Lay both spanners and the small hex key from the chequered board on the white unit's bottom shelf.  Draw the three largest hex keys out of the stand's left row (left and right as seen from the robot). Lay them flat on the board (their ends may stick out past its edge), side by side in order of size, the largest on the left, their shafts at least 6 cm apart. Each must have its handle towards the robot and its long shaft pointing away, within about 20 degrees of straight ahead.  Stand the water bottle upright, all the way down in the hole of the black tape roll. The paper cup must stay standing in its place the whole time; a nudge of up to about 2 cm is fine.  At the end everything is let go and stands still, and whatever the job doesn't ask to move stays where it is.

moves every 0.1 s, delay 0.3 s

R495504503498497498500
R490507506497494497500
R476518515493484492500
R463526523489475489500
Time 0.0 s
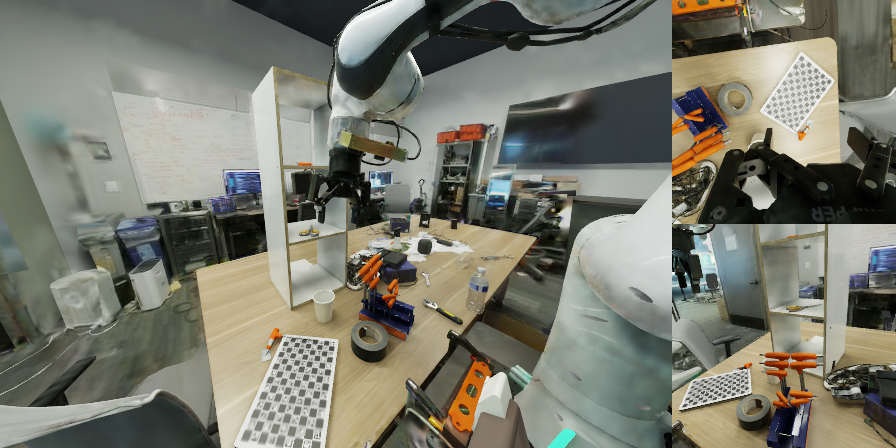C516 R498534357490599489413486452088e601449296

R449538530486466486500
R438547535483460485500
R432556535483455488460
R429560533483451491460
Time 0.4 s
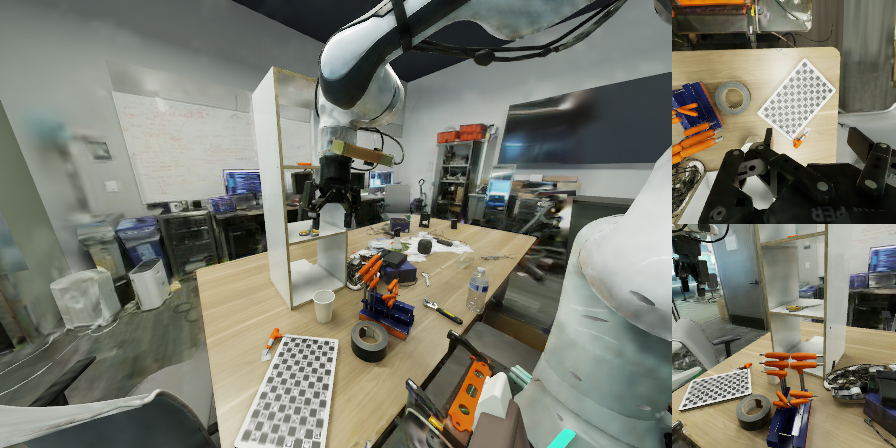C516 R493539359497599483421488440088e592450305

R431562526484450497460
R434560520486449502462
R441558516487450508471
R447556514488450511481
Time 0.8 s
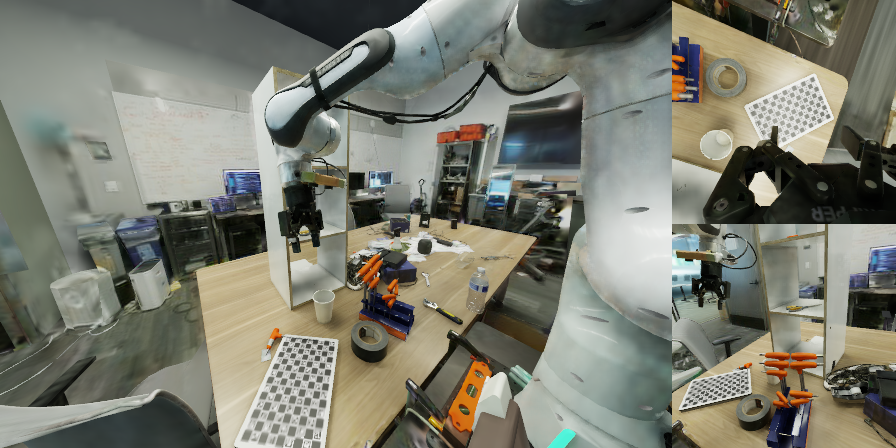C516 R476556367518594472453484413072e566459329

R454556518490450512490
R458558524491450513500
R460562531493449513500
R461566535494449513500
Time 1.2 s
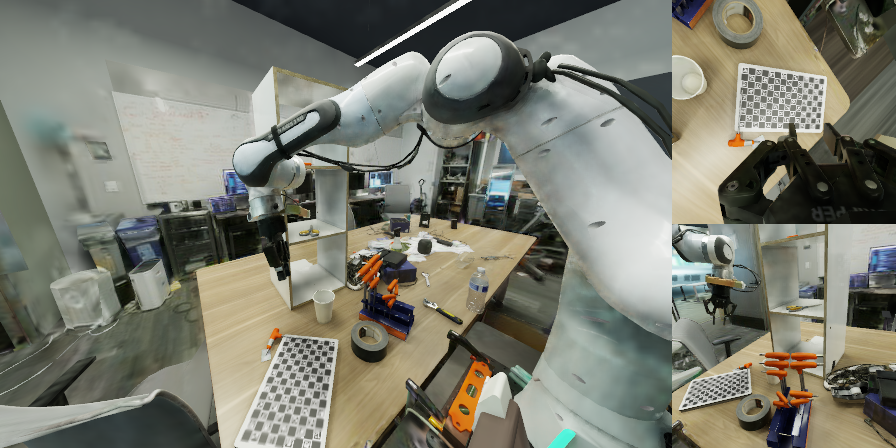C516 R460576370526592472503470405039e547477343

R462569540496449512500
R463571543496449512500
R465569544497451512500
R467567545498452511500
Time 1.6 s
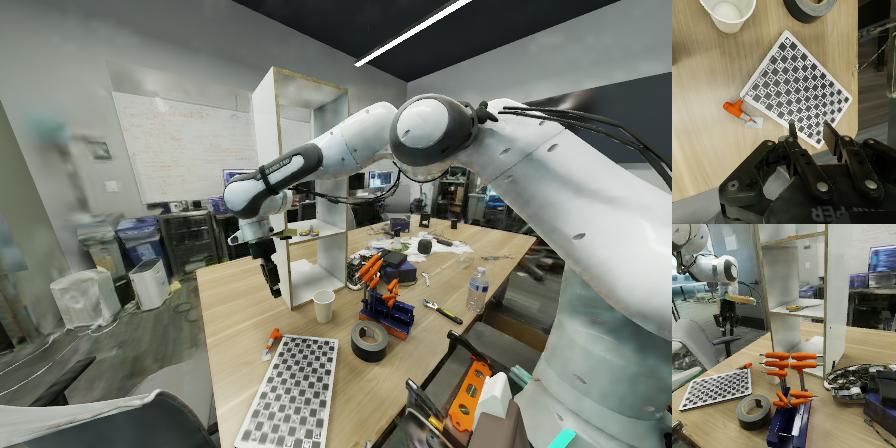C516 R451595377528594479553466422038e538494348

R472557541499459510500
R475548537500465509500
R479533529500474507500
R483521523500481505500
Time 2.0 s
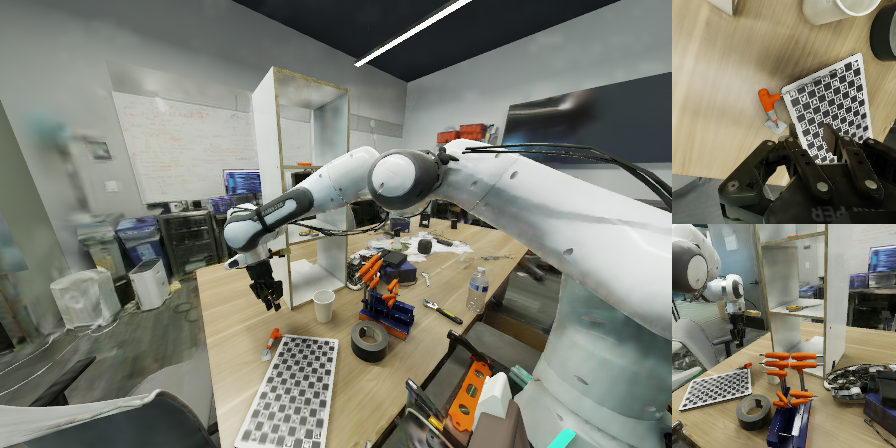C516 R445617388527596490586471459038e531513351

R486509516501488504500
R489502511501493503500
R492498507501496502500
R494496506501497501500
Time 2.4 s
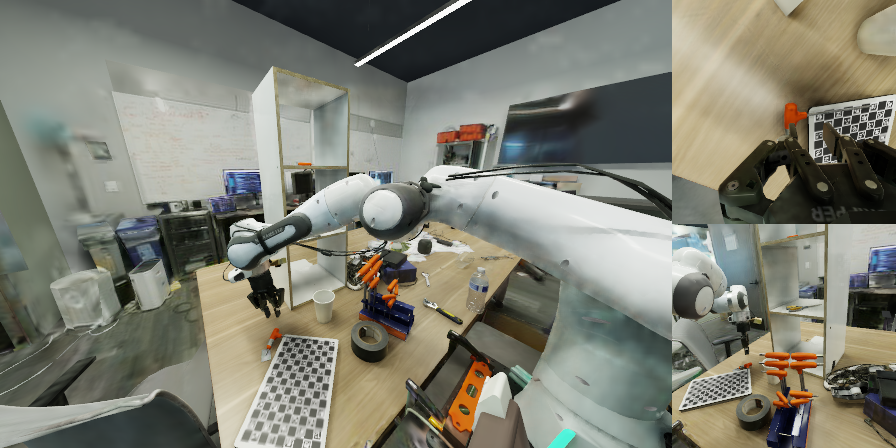C516 R441628395524597495595476482038e529526351

R496497505
R498498504
R500499503
hold
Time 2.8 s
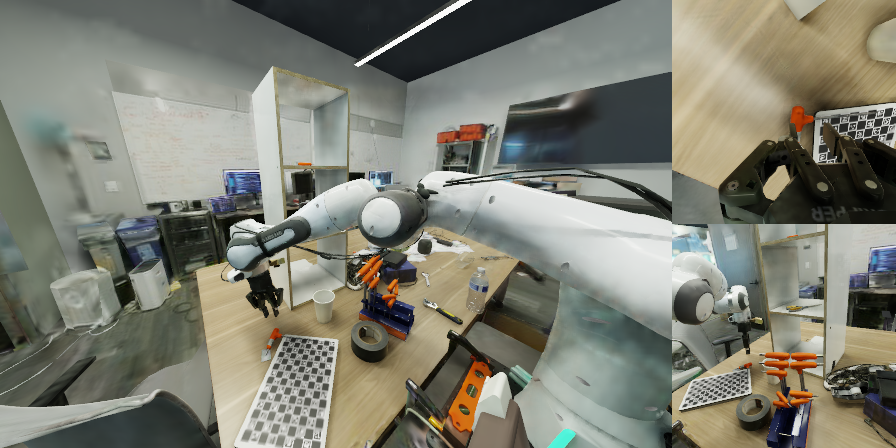C516 R439629397522597496596478485038e528529350

hold
hold
hold
hold
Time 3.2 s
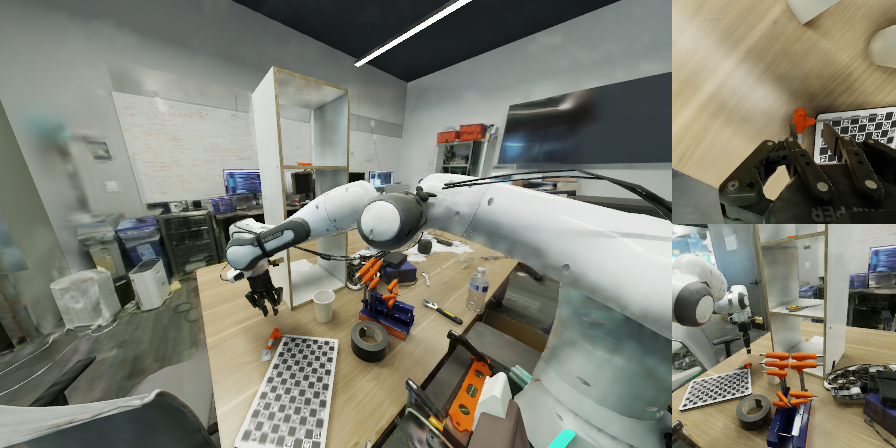C516 R438628398522598497597478487038e528530350

hold
R502506499
R504514499500501500500
R506525500500502500500
R508535500500503501500
R507539502501503501500
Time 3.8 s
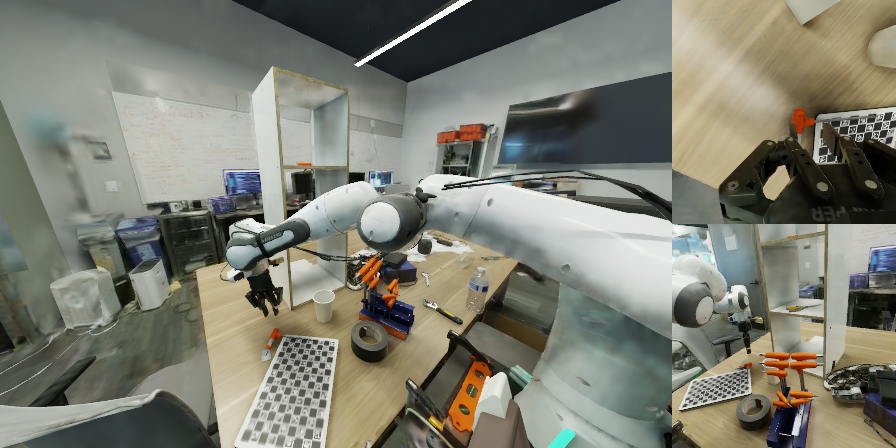C516 R439629398522597497597477487038e528531350

R505540504501504502500
R503533504502503502500
R500526505502503503500
R497517505502503503500
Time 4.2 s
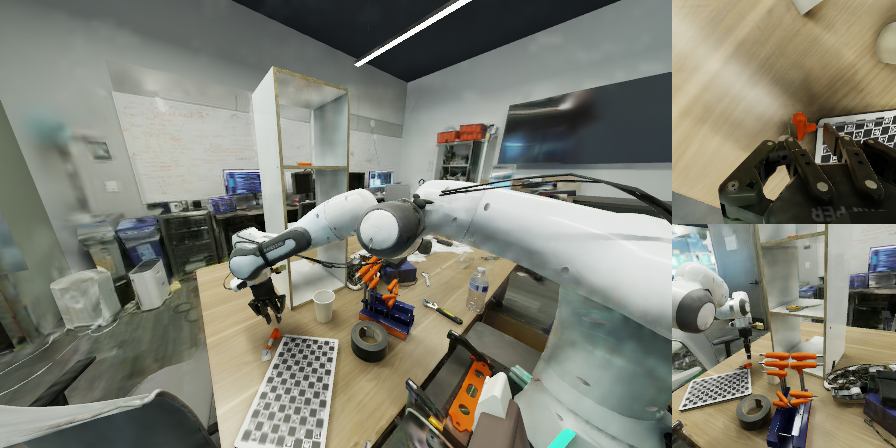C516 R441637396524597495596476487038e528535350

R496511506502503503500
R495506506502503502500
R495504506503503502500
R495503504502502502500e500501499
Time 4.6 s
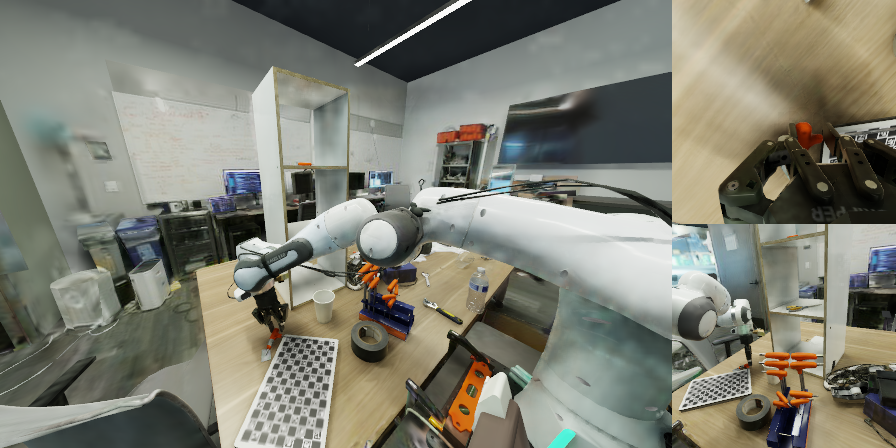C516 R443645396524597494596476487038e529539350

R496502503502502502500
R496502502502502502500
R496502502502502502500
R497502501
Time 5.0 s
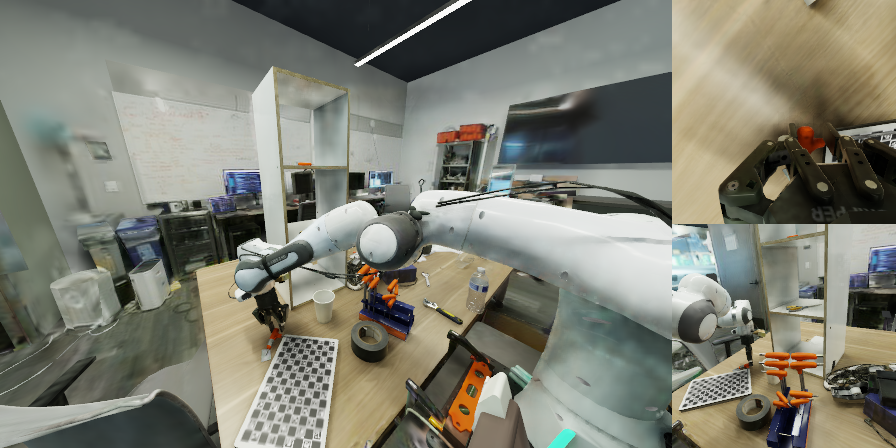C516 R443646397523597495596476486038e529541349

R498501499
R500501498
R501501498
R502500498
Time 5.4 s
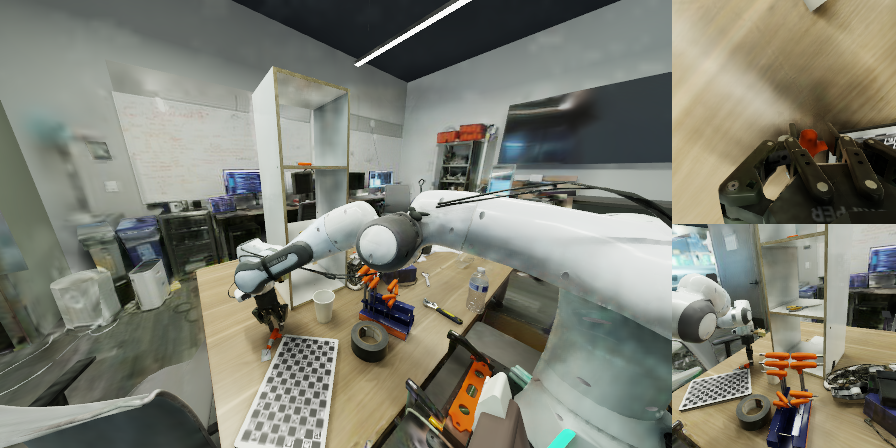C516 R442646398522597497596478485038e529541349

R502498499
R501497499
R501496500
R501496500
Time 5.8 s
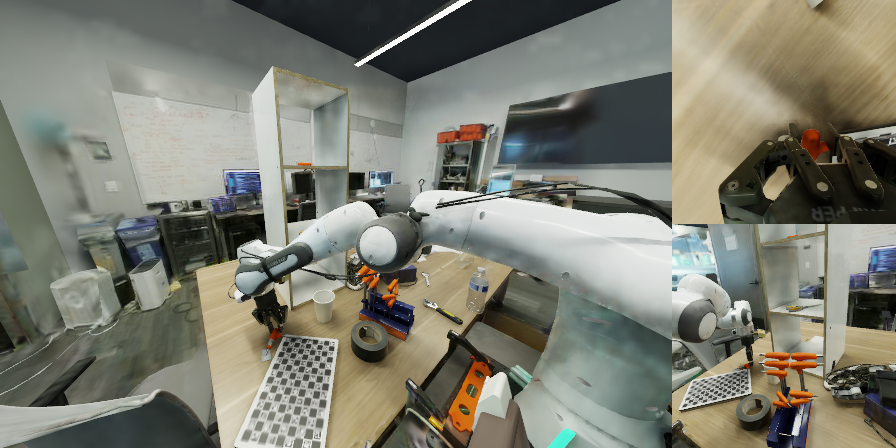C516 R442647398521598497596478484038e529541349

R501497500
R502498500
R502500500499500500462
R502501500499500500462
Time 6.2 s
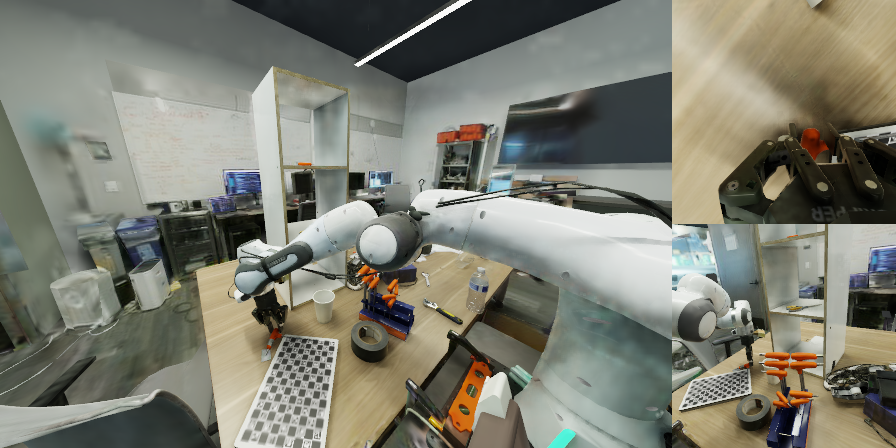C516 R442647397521598497596478484038e528540349

R501501500499500500465
R499500500500500500474
R499500499500500500479
R499500499500500500480
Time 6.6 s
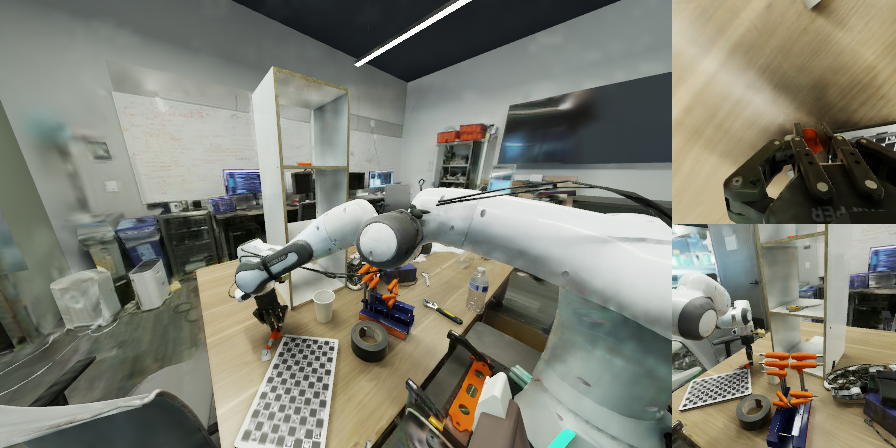C516 R442646398522598496596478484024e529539350

R499500499500500500480
hold
R499492499
R499484499
R500467495500504500490
R501453491500508500490
R505447479500520501490
R508447469501530501490
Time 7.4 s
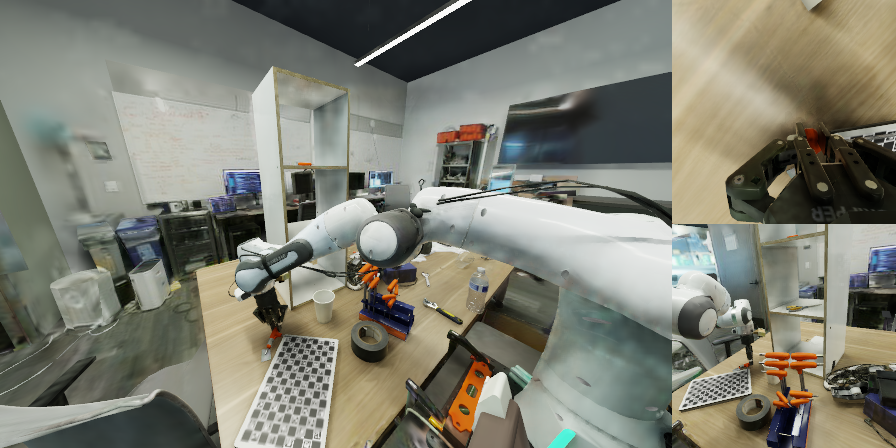C516 R442645398522598496596478483021e529537350

R516450463501540501490
R523453461502547501490
R531456466503551501490
R537456472504553501490
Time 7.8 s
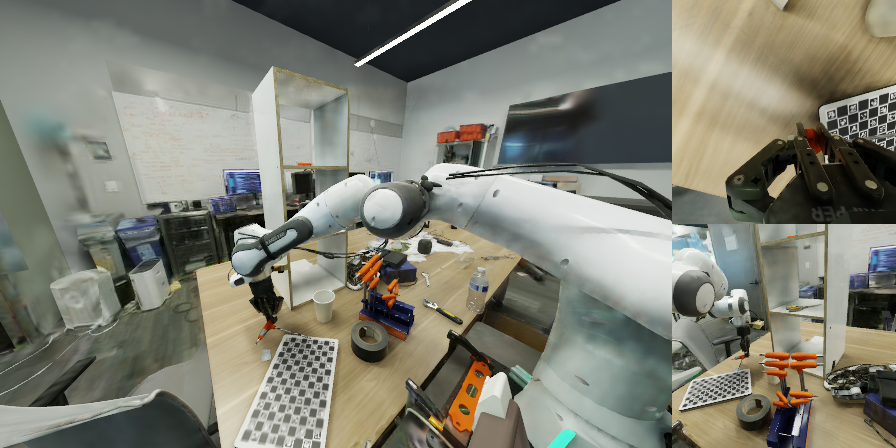C516 R440631393518598493591480462021e530522352

R544459483505553501490
R547460493506553501490
R551461506508554502490
R553463515509554502490
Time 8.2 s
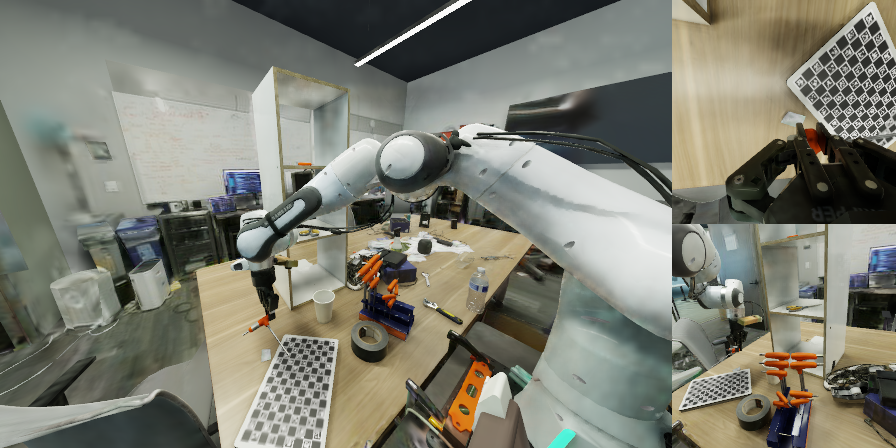C516 R444619384511599487560483422021e537500352

R557465527510554503490
R559467536511553503490
R562471547511552504490
R562473555512551504490
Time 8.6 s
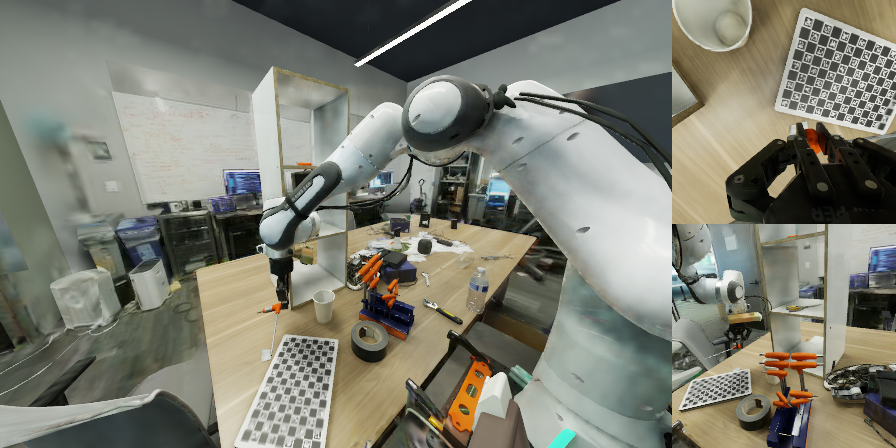C516 R457609387503599490508490401021e546482348

R561478563512549504490
R557482567512548504490
R548491569511548505490
R540498570510549506490
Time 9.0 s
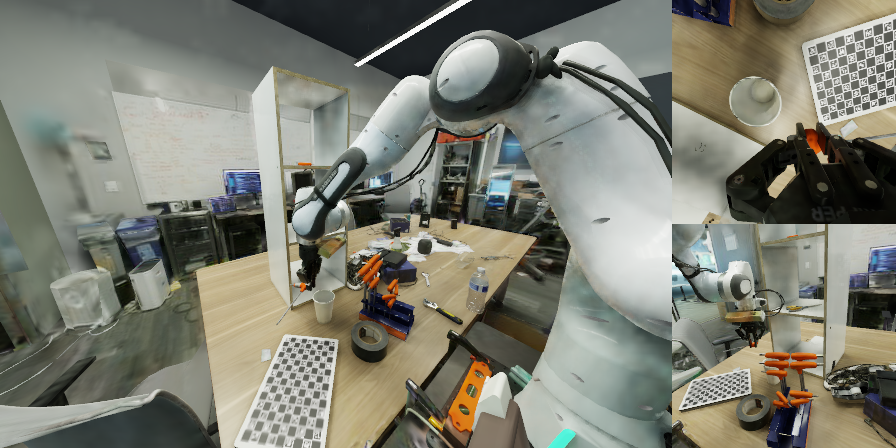C516 R477602404499600501453500411021e556471344

R523508563508547508490
R509517558507546509490
R487535552505545512490
R469549550503546515490
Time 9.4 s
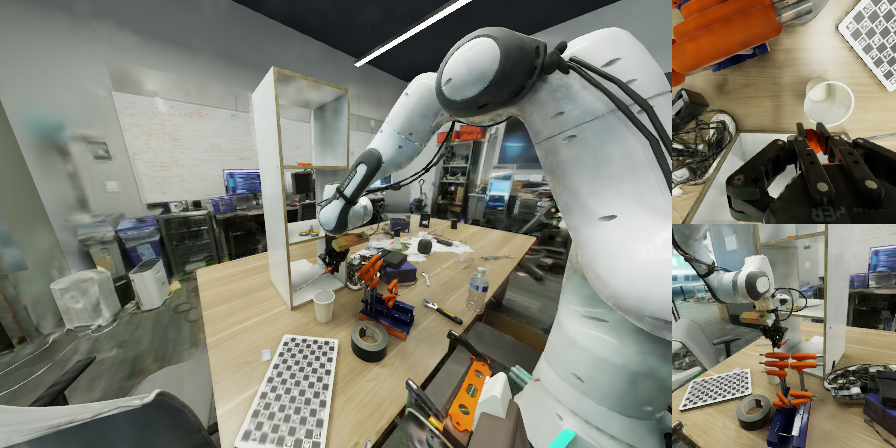C516 R497600425498599512414505448021e560468344

R449562542501542517490
R436571536501538519490
R429571526500530518490
R425568517500524518490
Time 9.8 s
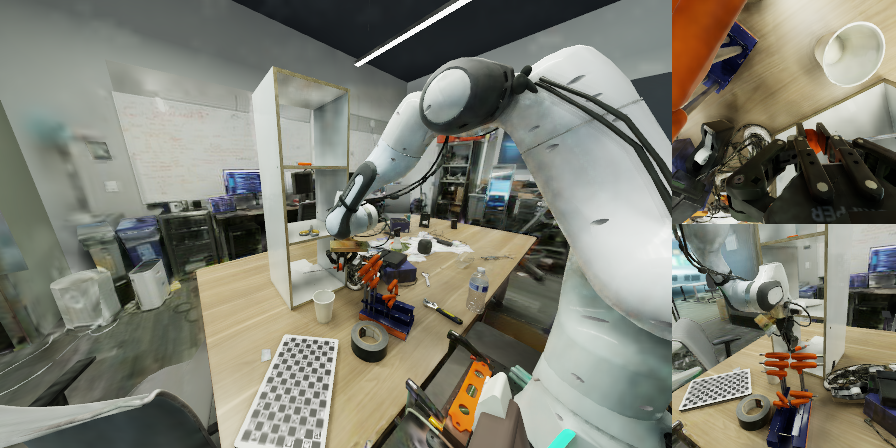C516 R501607438493598516400493497021e557474349

R428558514500517515490
R433549513500512513490
R441538515500507509490
R446531516501503507490
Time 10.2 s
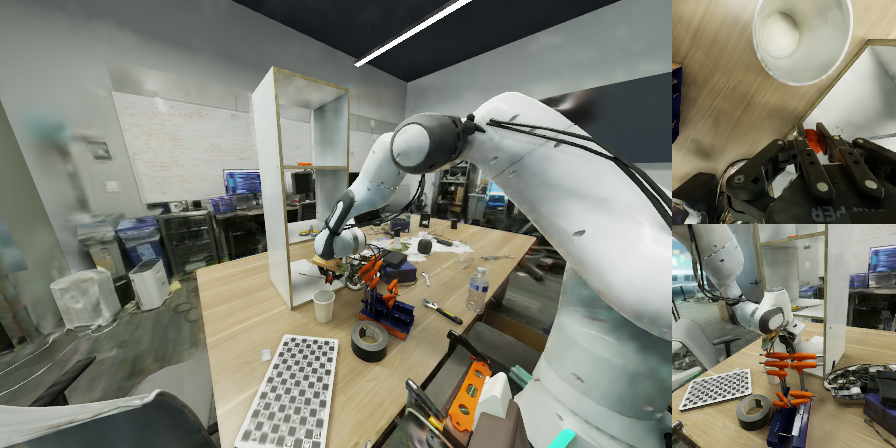C516 R487626442483597520408477531021e547490357

R451524515501501505490
R455522513501499503490
R460519509
R465518507
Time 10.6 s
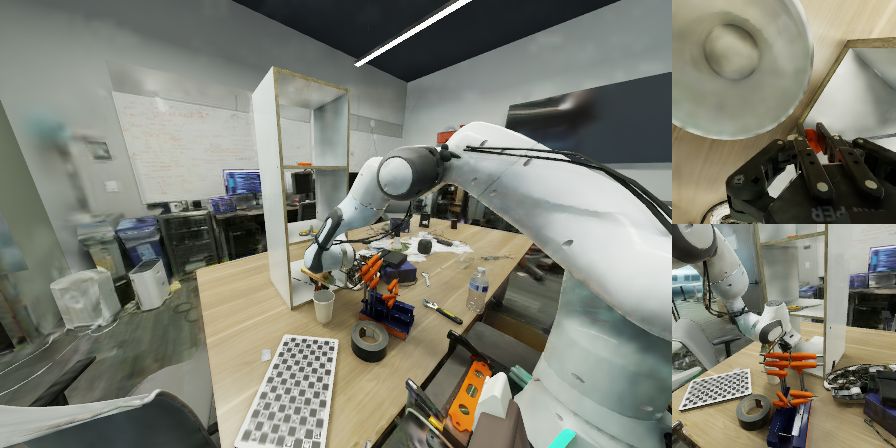C516 R475637444477595521413470540021e542503360

R470515505
R474513505
R477511503
R479510502
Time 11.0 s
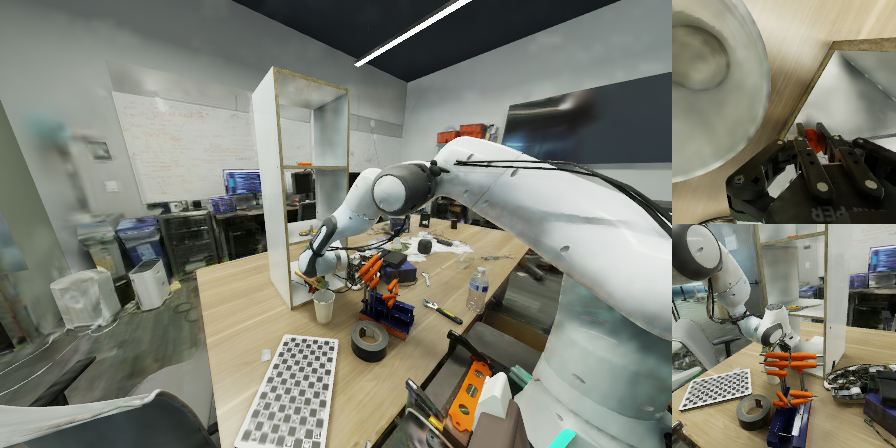C516 R468641447475594522414468540021e540510361

R482509501
R484508500
R485507500
R485506499
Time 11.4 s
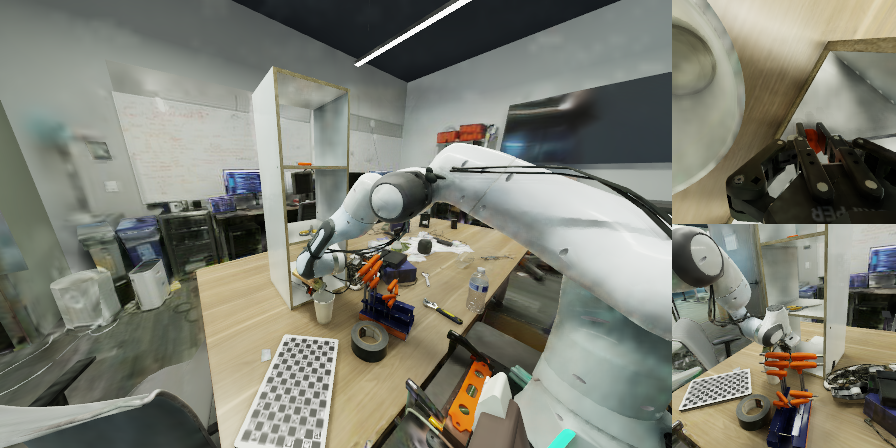C516 R466642448475594522414467540021e539514361

R485506499
R486504500
R488500503
R491499503
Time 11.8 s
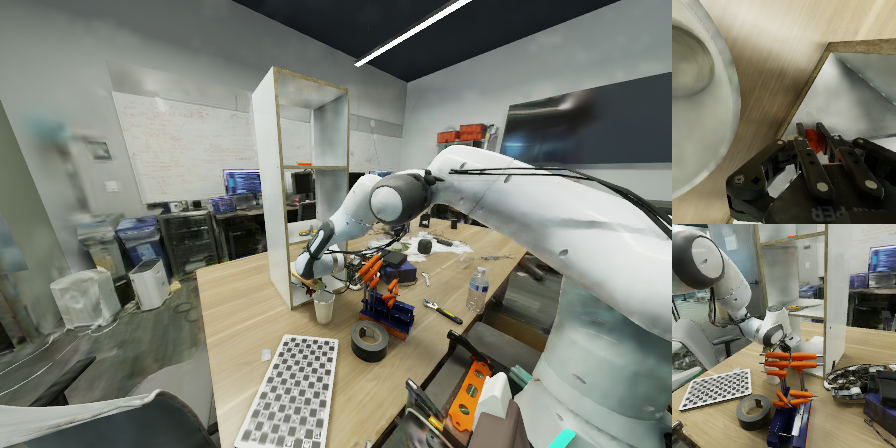C516 R465644447475595521414468540021e538515361

R495498503
R499498503
R501498502
R502498501
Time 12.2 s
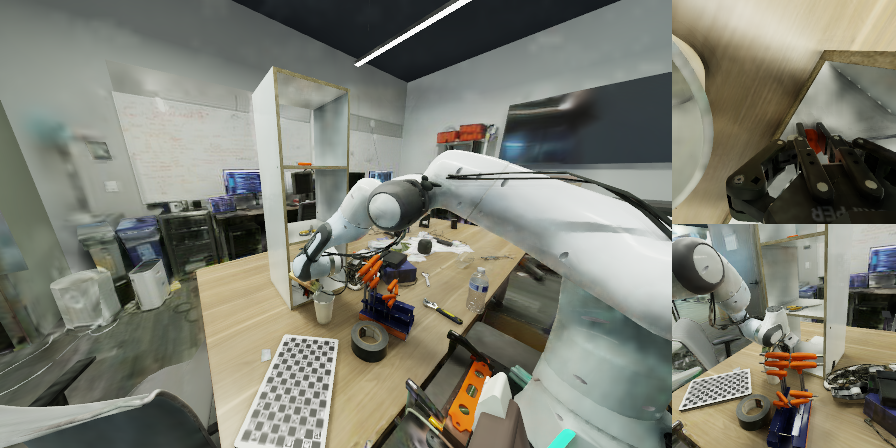C516 R462644447475595521413469539021e537518360

R502498500
R501498500
hold
hold
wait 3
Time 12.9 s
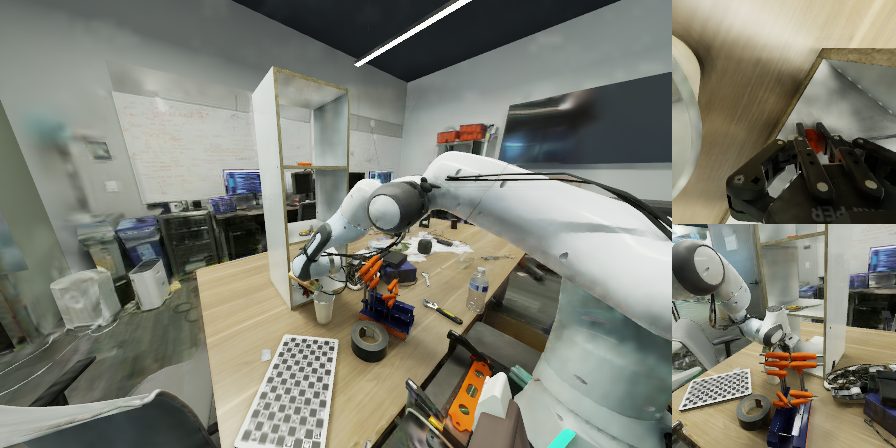C516 R461644448475594521413468539021e537518360

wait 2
R501499499500500500516
R501499499500500500516
R500499499500500501516
R501499499500500500509
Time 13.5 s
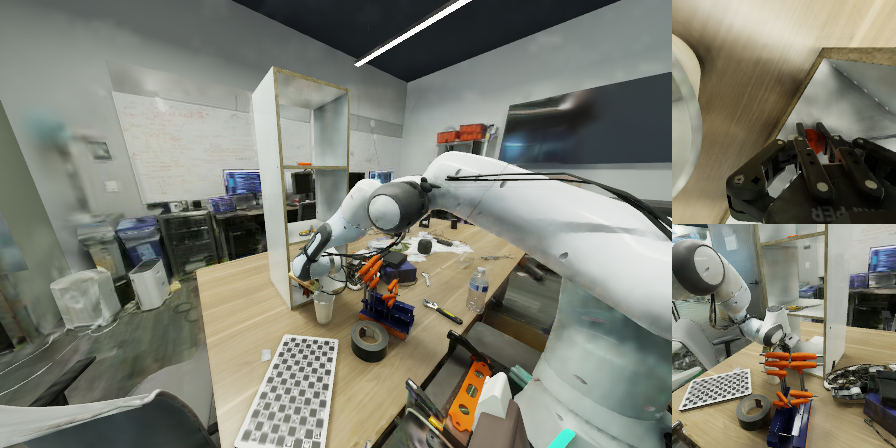C516 R462644448475594521413468538021e537518360

R505494497
R508487495
R513478492
R518471490
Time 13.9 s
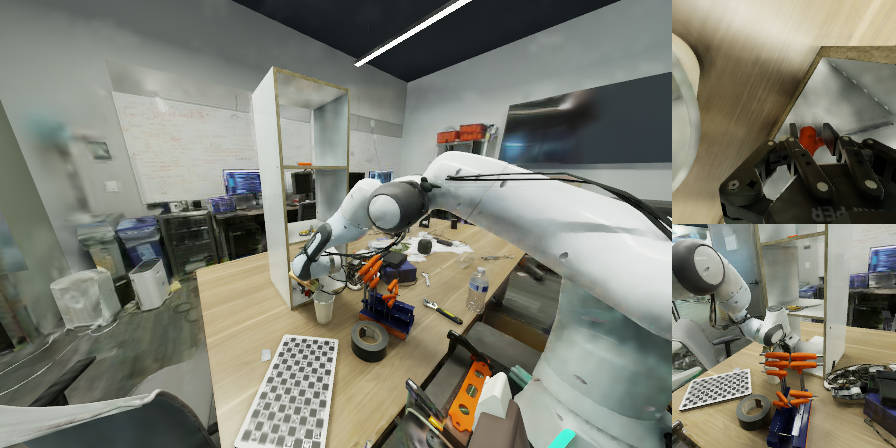C516 R461644448475594522413468538037e537518360

R523467488499501500500
R527465487499501500500
R534464486498503499500
R538463485497504499500
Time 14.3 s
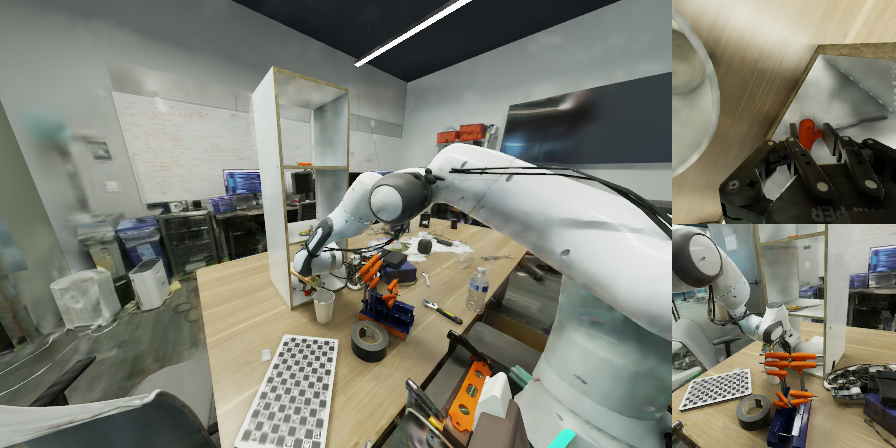C516 R464639448475594521414468540037e538512360

R545459484495507500500
R550455482494509501500
R556448480491511503500
R559443477489512504500
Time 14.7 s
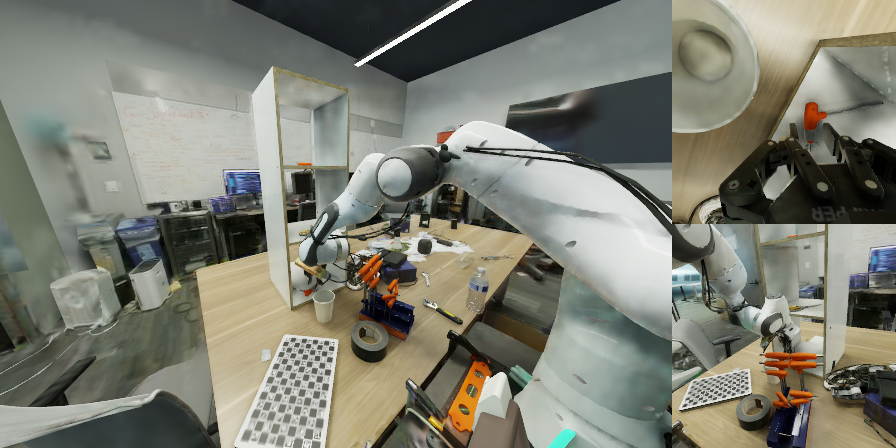C516 R471629446477595521415470543037e542500358

R560439474487513507492
R559438472486513510492
R556437470484513514493
R553437469484513517500
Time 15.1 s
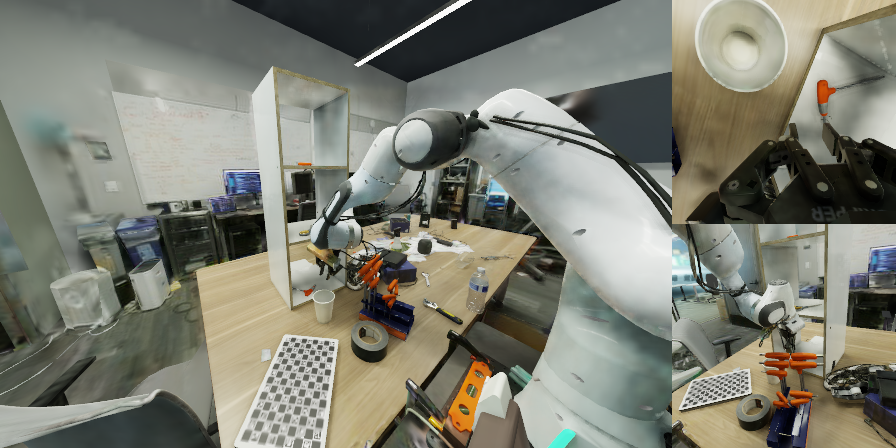C516 R486616445477596517422471555036e550485355

R551434469482515524500
R550431469480516529500
R547431469479519535500
R545432470479521539500
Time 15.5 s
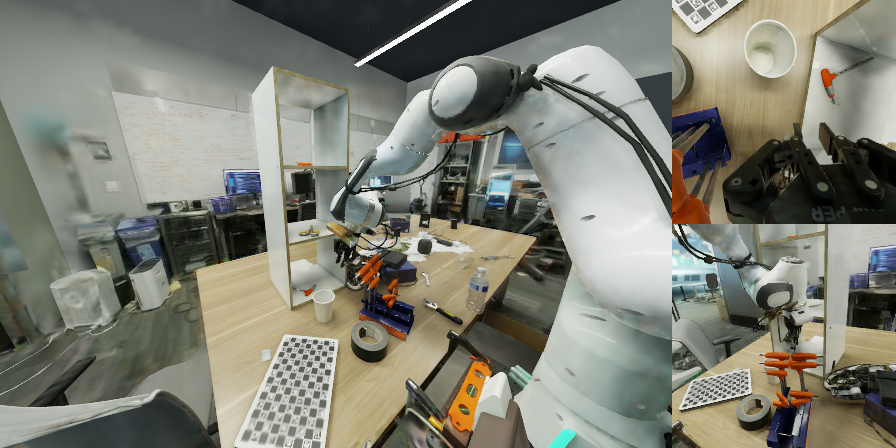C516 R503598440466594507437472572028e566469350

R542447468481525540500
R542462467482529539500
R543492463485534534500
R544515460486539529500
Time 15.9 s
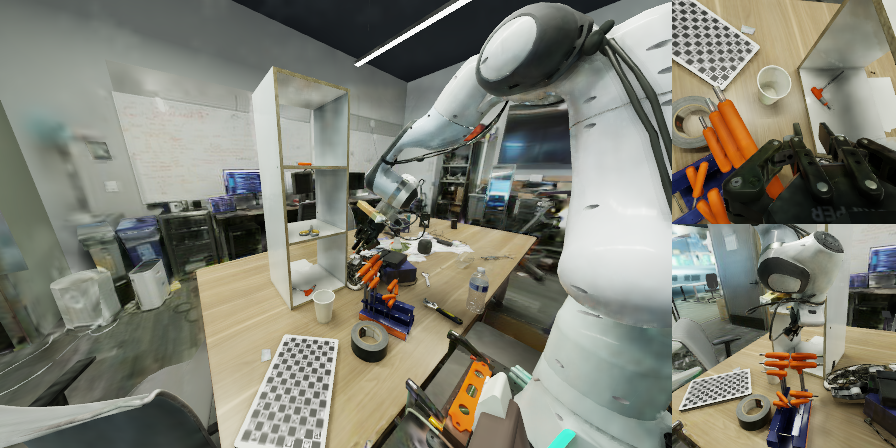C516 R518579432437578497464475590028e582459342

R540536461489538520500
R536547463492536514500
R530550470495532508500
R528552477496529504500
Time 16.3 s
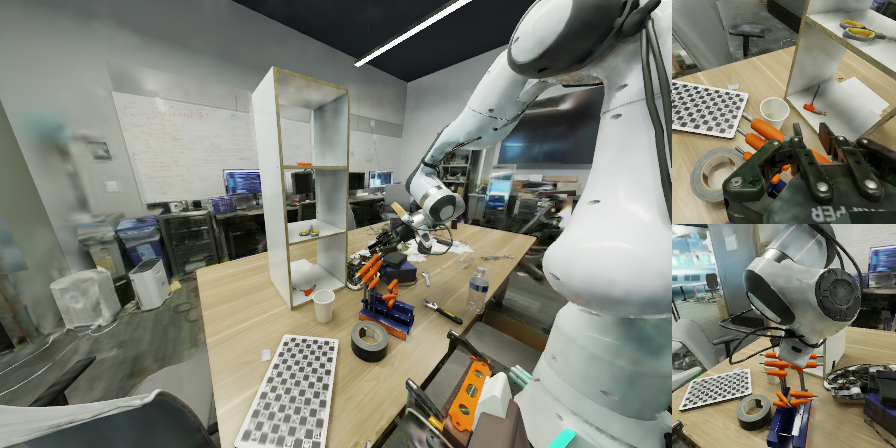C516 R531578421416553512506488599028e591454336

R525552485497525501500
R522552490498522499500
R517543496499516498500
R512535499500512498500
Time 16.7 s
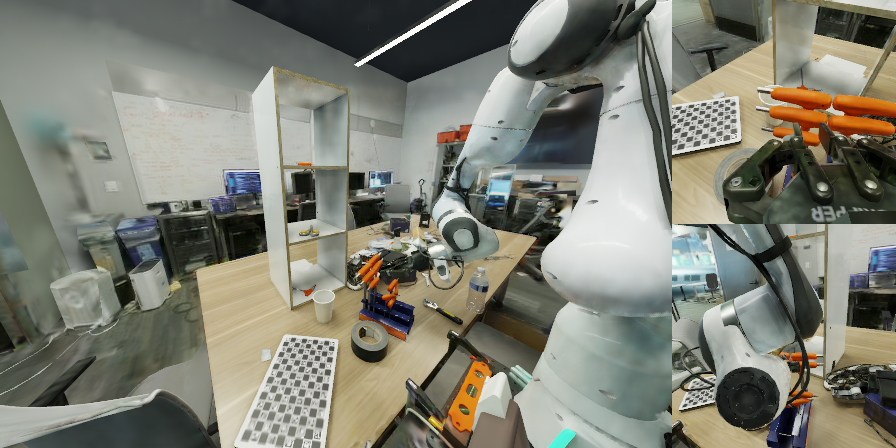C516 R540593409419547534538498592028e591455337

R507522504501507498500
R504513507502505499500
R503507509503503499500
R503505510503503499500
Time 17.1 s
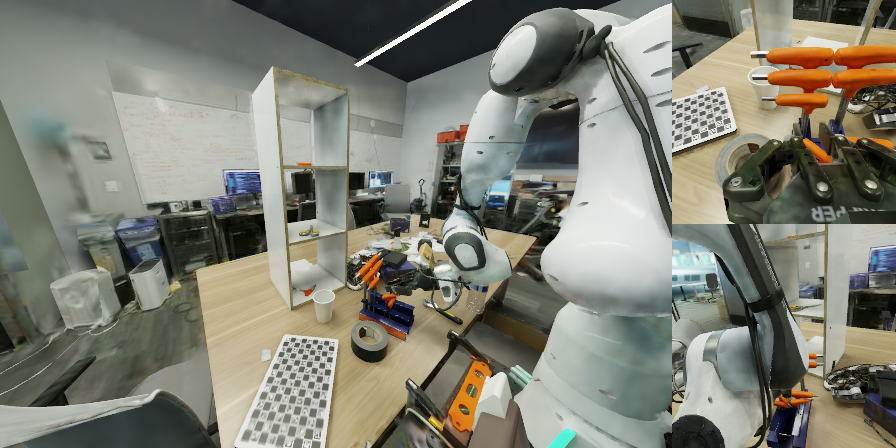C516 R544605404425549544552502586028e590458344

R503505510503503498500
R504505510503503498500
R502505508
R501505505
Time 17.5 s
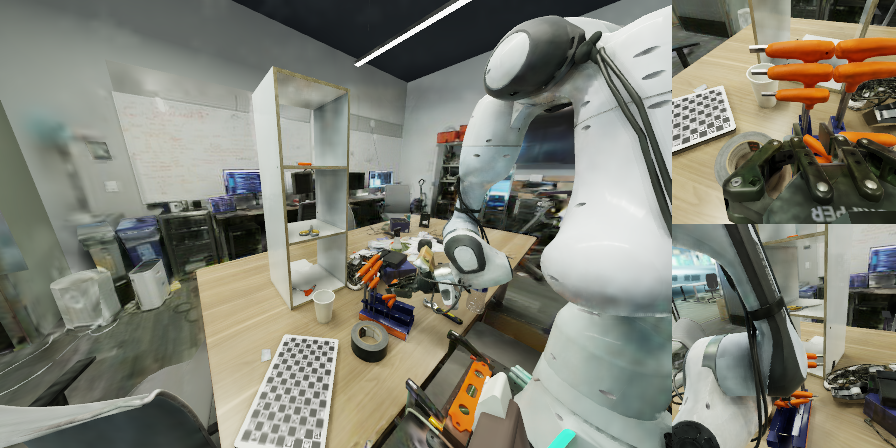C516 R544606404426549545553502585028e589459345

R500504504
R499502503
R499501502
hold
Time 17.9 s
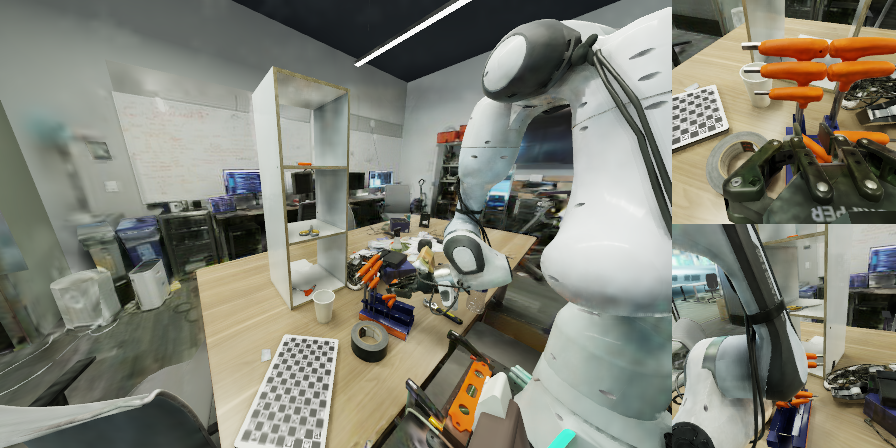C516 R545607406427549548555499584028e589459346

hold
hold
hold
hold
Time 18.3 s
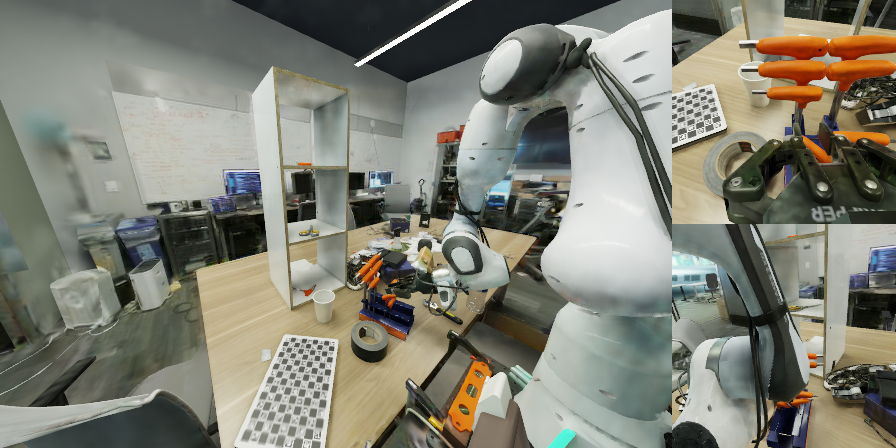C516 R545607407427549548555499584028e589460347

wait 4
R494503503
R488507507
R479513513
R473520517
R474522517
R478523515
R485520511
